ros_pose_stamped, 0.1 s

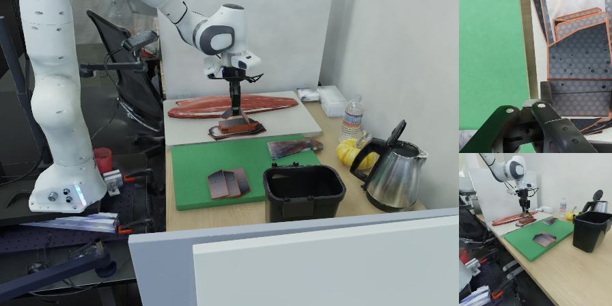R 512 180 128, 1 0 -100, 11 99 0, 52. Camera 285 -944 741, 15 81 -57, 98 -18 0
pose: {position: {x: 0.5119, y: 0.1804, z: 0.1275}, orientation: {x: 0.054, y: 0.999, z: 0.001, w: 0.006}}
gripper: {position: 0.0515}

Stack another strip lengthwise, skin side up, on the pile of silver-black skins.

pose: {position: {x: 0.5216, y: 0.1983, z: 0.1169}, orientation: {x: -0.023, y: 1.000, z: -0.005, w: 0.000}}
gripper: {position: 0.0113}
